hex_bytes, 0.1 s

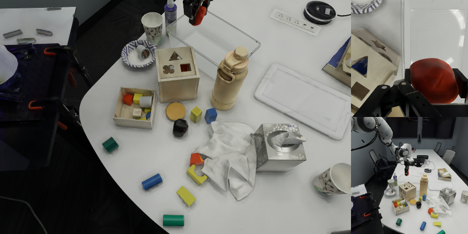R 76 530 656, -2 100 3, 68 -1 73, 59. Camera 745, 0 89 45, 100 0 0

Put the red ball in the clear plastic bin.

819856816800800800C9A
